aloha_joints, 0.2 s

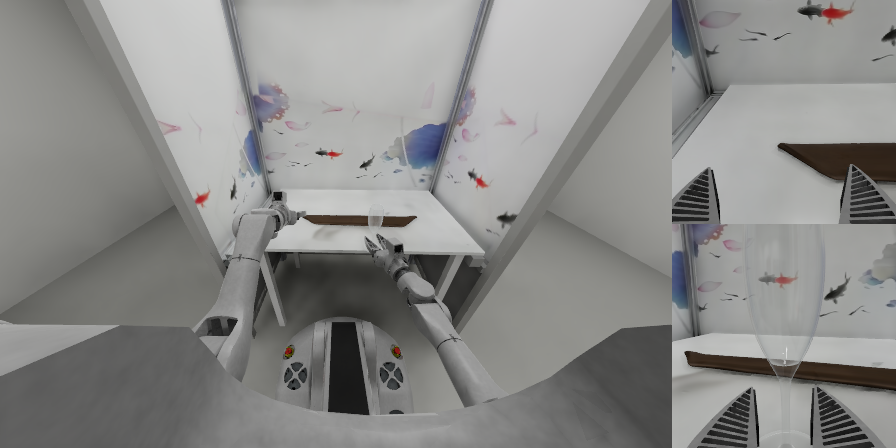R joints -87 -2 -3 -81 1 7 13, 434 -136 53, 96 27 -9, 27 -96 0, 51. L joints 68 1 1 -103 -1 54 1, 511 232 141, 90 1 -43, 1 -100 -1, 119. Base. Camera -236 23 577, 83 0 -55, 0 -100 -1
[1.194, 0.013, 0.009, -1.795, -0.014, 0.947, 0.020, 0.99, -1.523, -0.039, -0.050, -1.408, 0.014, 0.128, 0.222, 0.42, 0.000, 0.000, 0.000]

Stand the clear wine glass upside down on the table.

[1.194, 0.013, 0.009, -1.795, -0.014, 0.947, 0.020, 0.99, -1.514, -0.039, -0.050, -1.395, 0.013, 0.136, 0.221, 0.36, 0.000, 0.000, 0.000]
